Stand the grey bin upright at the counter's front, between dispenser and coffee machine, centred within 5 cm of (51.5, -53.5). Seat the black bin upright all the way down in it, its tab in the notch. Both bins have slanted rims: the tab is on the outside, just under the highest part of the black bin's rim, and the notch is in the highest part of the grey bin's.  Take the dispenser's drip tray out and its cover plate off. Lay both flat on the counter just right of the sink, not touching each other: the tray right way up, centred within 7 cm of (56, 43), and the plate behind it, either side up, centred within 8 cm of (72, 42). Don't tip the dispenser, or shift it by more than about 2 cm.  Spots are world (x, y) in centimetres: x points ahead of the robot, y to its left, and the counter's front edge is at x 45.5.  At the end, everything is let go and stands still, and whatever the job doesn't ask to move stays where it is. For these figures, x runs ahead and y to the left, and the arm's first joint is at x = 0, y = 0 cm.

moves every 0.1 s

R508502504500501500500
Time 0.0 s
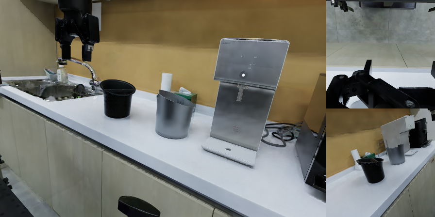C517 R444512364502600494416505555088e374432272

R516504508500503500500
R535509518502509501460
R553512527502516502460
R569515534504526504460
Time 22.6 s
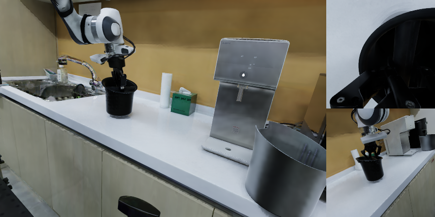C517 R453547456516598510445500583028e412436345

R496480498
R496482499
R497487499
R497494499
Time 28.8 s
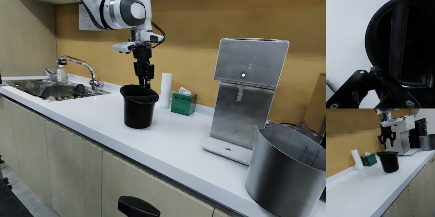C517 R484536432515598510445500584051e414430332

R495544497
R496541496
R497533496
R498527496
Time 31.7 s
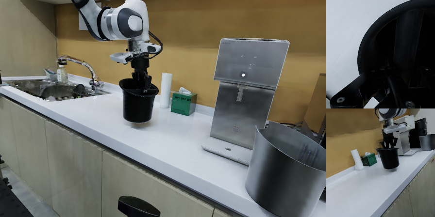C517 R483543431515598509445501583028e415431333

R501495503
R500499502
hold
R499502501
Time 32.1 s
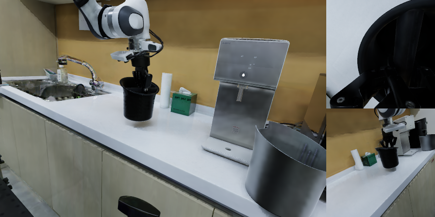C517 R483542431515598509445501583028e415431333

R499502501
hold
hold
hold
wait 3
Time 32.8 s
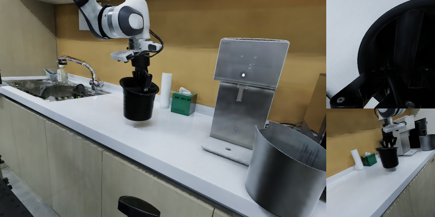C517 R483542431515598509444500583028e415431333

hold
R505498492
R510495484
R520487466
R529480449
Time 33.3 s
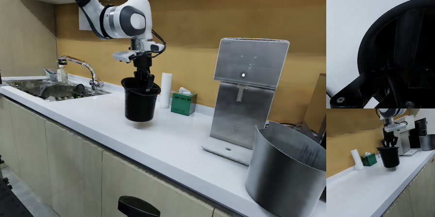C517 R486542428514599509444500583028e415431332

R535471433
R537464424
R535460421
R533460422
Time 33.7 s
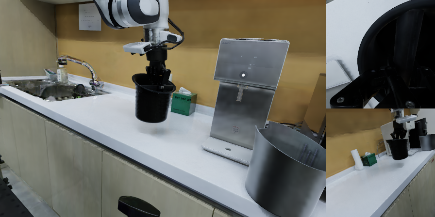C517 R499535411514599509444501583028e413428324

R531460424
R531461426501499500490
R532462428
R534462429
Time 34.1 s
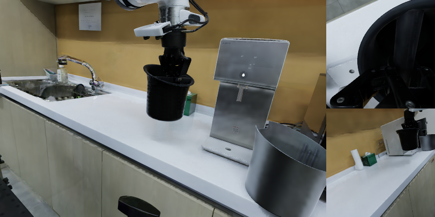C517 R511523389514599509444500583028e410425315

R537462431500499500490
R541461434
R546461436
R549461438500499499490
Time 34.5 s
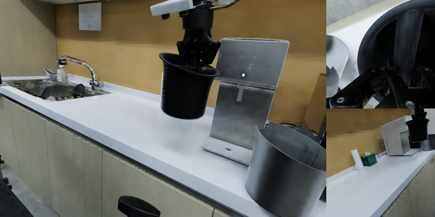C517 R524511366514599510443500582028e410424309

R554463440
R559466442
R566471446
R572475449498499501490
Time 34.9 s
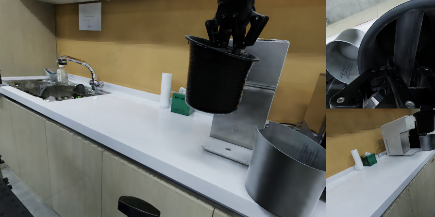C517 R537501350515598512442499582028e413425309

R580480454
R586485457
R592494466
R595503473497500500490
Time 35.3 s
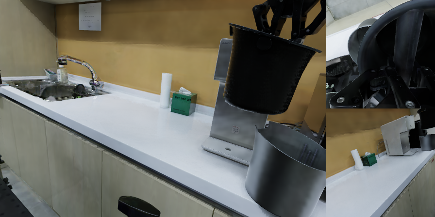C517 R560495337513598513441497581028e432433315

R589515484496500500490
R582525492496500500490
R564532498496500499490
R547535500497500499490
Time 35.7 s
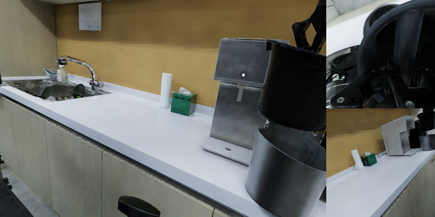C517 R579503336513599511441498580028e452448319

R530540498
R519542495
R514545493
R511549493500502497490
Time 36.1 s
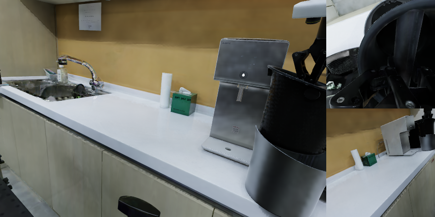C517 R584516337511599510440499580028e457454321

R508553493500502497490
R505554493500502498490
R504552494500502498490
R504548495500502497490
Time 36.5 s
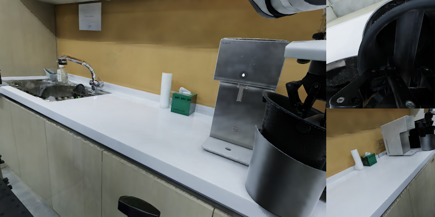C517 R584532336511599510440498580028e458456322

R504539495500502497490
R504531495500502497490
R504524495500502497490
R505520495500502497490
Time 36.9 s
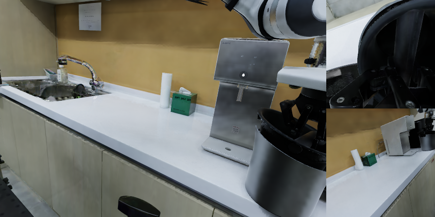C517 R584542336511599510440498580028e459458323

R505519495499502497490
R505519495499502497490
R505519496499501497490
R505519496500501497490
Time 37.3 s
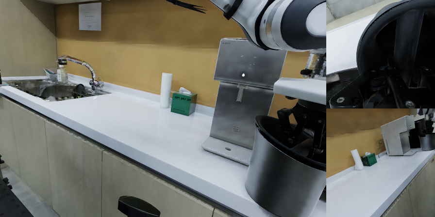C517 R584548336511599510440498580028e460459323

R505514496500501497523
R505509495500502497523
R504507495500502498523
R504507495499502498516
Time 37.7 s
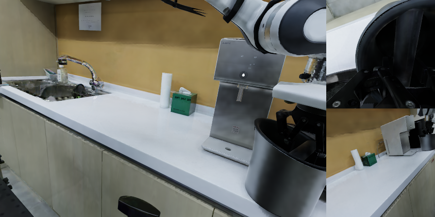C517 R584549336511599511440498580047e460459323

R504507495499502498508
R504507495
R503506495
R502504496
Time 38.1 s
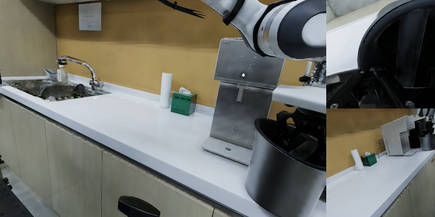C517 R585550336513599510441499581051e460459323

R501502497
hold
hold
hold
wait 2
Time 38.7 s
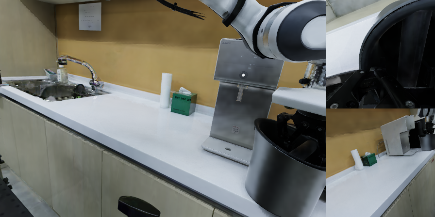C517 R585551335513599510441500581051e460459323

hold
hold
hold
hold
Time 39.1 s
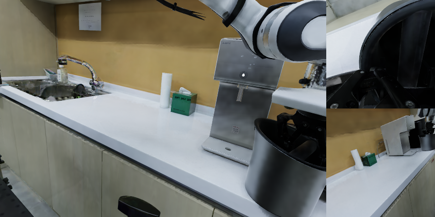C517 R585551335513599510442500581051e460459323

hold
R500489500
R500479500
R499468500
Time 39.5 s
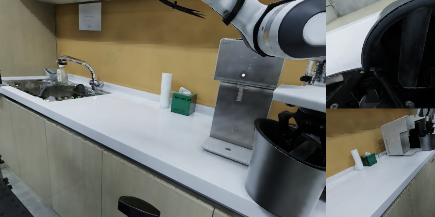C517 R586548335515598509442501581051e460459323

R497461500
R488461503501501501500
R480464506502503501500
R462464514504512497493
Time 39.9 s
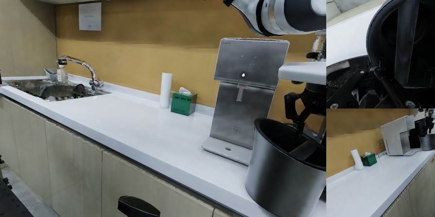C517 R587537336518598510444502583051e456454322

R445463522505519495493
R430466529506528490493
R419471532507533486500
R414487533507536485500
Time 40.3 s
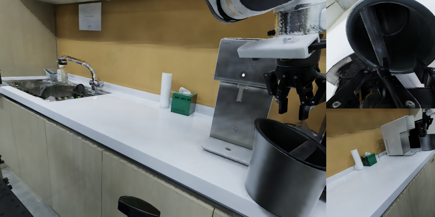C517 R576524345534594507470504595044e440439323

R416502527507533487500
R429512518506525490500
R444521514505523491500
R461521507504518493500
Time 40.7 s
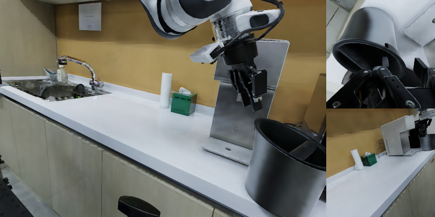C517 R558526354547588499497503600044e424430320

R469524508503519492500
R476522507502517493500
R481530511501520492500
R487530510500518493500
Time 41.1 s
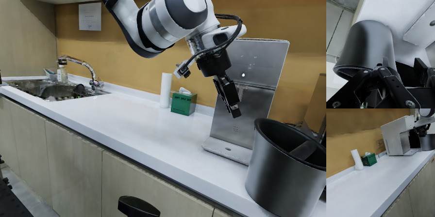C517 R550533359554584491514501599044e421430322

R493539514499522491500
R499536510499519492500
R510548516496522490500
R522556521494524488500
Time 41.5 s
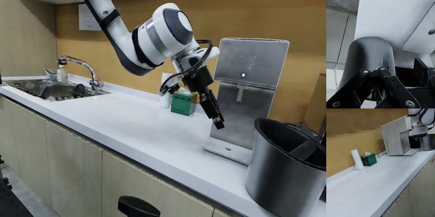C517 R546545365557580482533498594044e423434332

R535556526493523488500
R545554528491521489500
R549543525491517490500
R548533523493513493500
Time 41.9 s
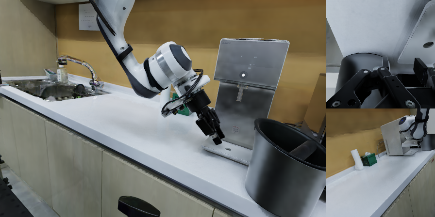C517 R552560374559575469548498588044e429447350

R541521517495509495500
R534513510496507497500
R524505502497506498500
R516500497497505499500
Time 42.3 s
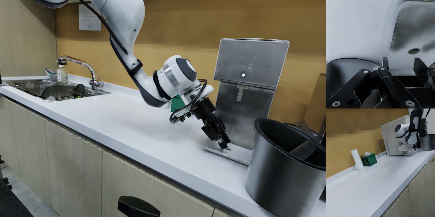C517 R561567380560571464552499585044e434458358

R510498496498504500500
R506498495498504500500
R504498495498504501500
R504499494498504501500
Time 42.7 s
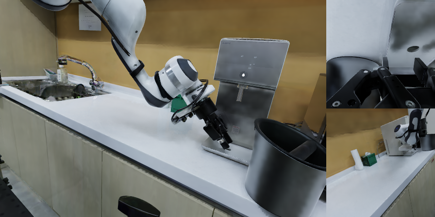C517 R563566380560571462554499584044e435459359

R504499496
R503500497
R502500498
hold
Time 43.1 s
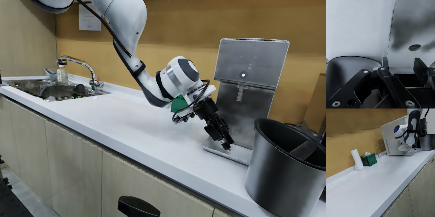C517 R563566379559570460556500583044e435460359

hold
hold
hold
hold
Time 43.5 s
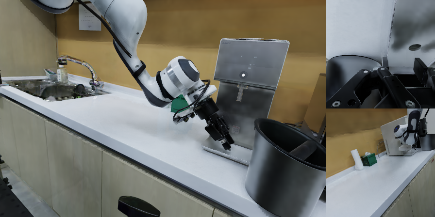C517 R564567379559571460555501583044e435461359

hold
R500503499
R501508498501499500500
R501511497
R502515498
R502516500
R502516502
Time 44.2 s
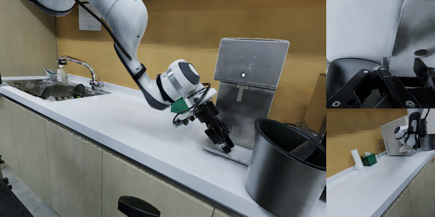C517 R563569377558570459556502583044e436462360

R502512504502498499500
R503508505503498499500
R502506505503498499500
R502506505503498499500
R502506504503498499500
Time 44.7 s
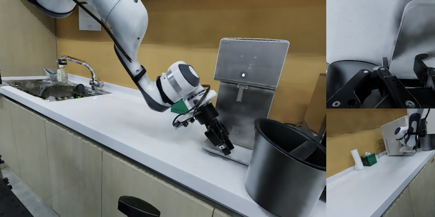C517 R564571377558570459555502583044e436463360

R502506504503498499500
R501506503
R500503501
R499503499
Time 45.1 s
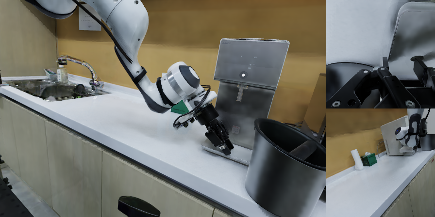C517 R564571378559571462553501584044e437463360

R499503499
R499503498
R499503498
R499502498
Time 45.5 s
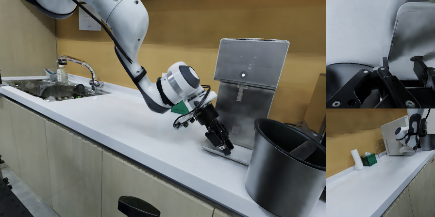C517 R564571379559571462554500584044e437463360

R499502498
R499502498
R499502498
R499502498
R499502498499501500460
R499503498499501500460
R498503498499501500460
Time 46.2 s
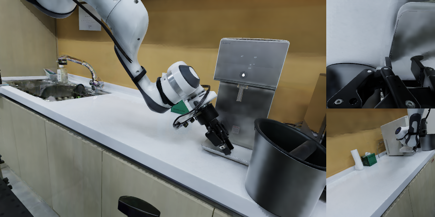C517 R564571378559571462554500584035e437463360

R500503499499500500464
R500498500499500499468
R501494500499500499468
R501489501499500499468
R501484501
R501481501
R501477502
R501477502
R501477502
R501477502
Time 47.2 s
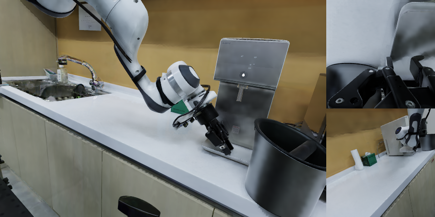C517 R564571378559571462554500584033e436462360

R501477502
R501478502
R501482501
R501486501
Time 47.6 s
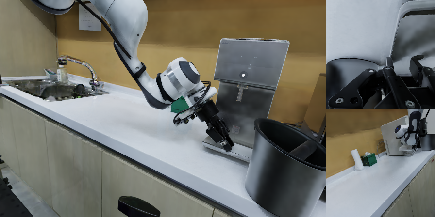C517 R564568378559571462555499584032e436460359

R501490500
R501493501
hold
R499510498
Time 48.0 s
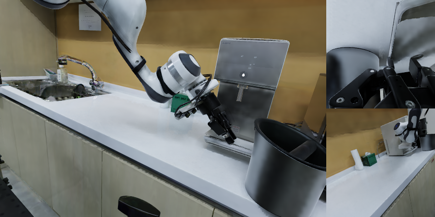C517 R565562379560570462554499584030e434458358

R498515498
R498516498
R498514500
R499510500
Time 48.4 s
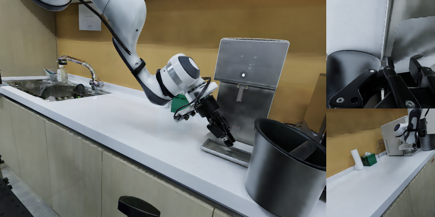C517 R564564378560570461554501584030e434459359

R501506501
R502502501
R503499502
R503499502
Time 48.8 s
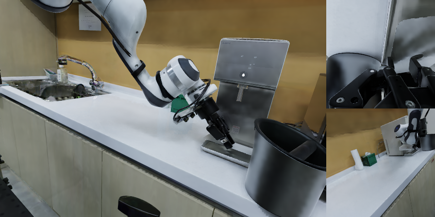C517 R564566378560570461554501584030e435460359

R502499502
R501499502
hold
hold
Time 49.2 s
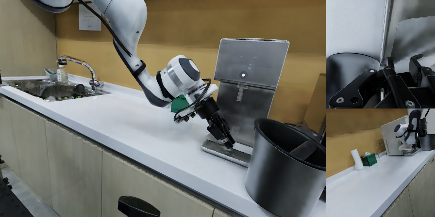C517 R564565379560570462554500584030e435460359

hold
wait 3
R491498502
R482496504
R461491511500498500490
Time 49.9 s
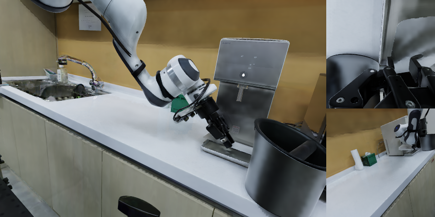C517 R564566379560571462554499584030e435460359

R441486515
R423481519500496501490
R412478519500495501490
R407477519500494501490
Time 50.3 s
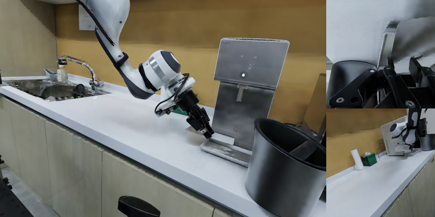C517 R546562390563570467549498587030e423452359

R406478517500494501490
R409481520499494502490
R413483524499493502490
R419485531500492501490
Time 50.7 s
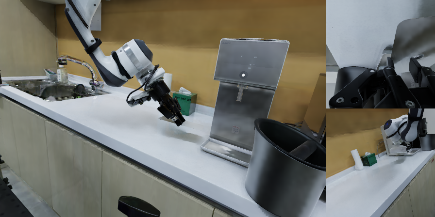C517 R520558402566570473541497591030e410442354

R425486535500491500490
R430489539500490500490
R433491543499489500490
R436493546499488500490
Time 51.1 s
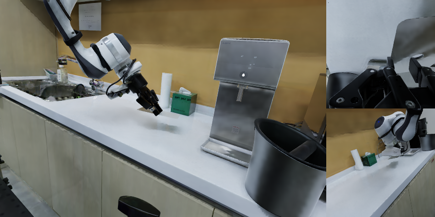C517 R499556418568571483529495596030e402438351

R439493548499488499490
R442493550500487498490
R444493552500487498490
R446494554500486498490
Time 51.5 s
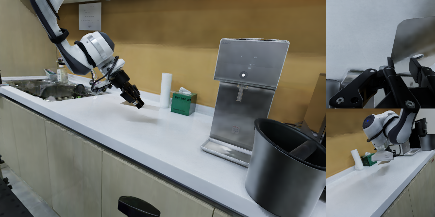C517 R482555434569572494516493598030e398438351

R447495555499486497490
R449497557499486497490
R450500559499485496490
R451503561498485496490
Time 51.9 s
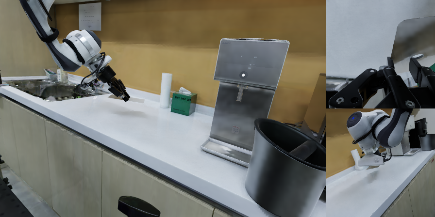C517 R461554454568572509499489599030e393440354

R451506562498484496490
R451508564498483496490
R451509565498483497490
R450511567498484497490
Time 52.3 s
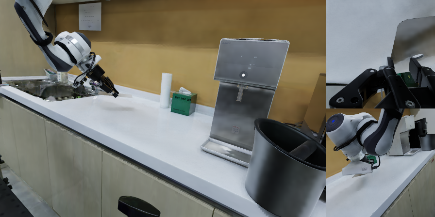C517 R444554472567571520484487598030e389446359

R449512568499484498490
R448516569499485498490
R447519569499486498490
R448523568498487499490
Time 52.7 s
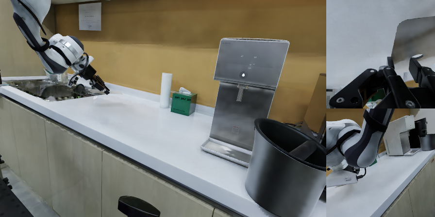C517 R427557491564570531470485594030e385455367

R448526568498488499490
R455530561498491498490
R462532554497493498490
R474535541497495497490
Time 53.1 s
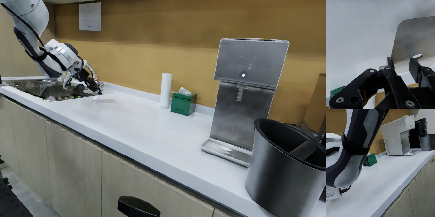C517 R413562506560570538462484591030e381466374

R482536531497496497490
R491533519497498497490
R496530510496499498490
R498525505496499498490
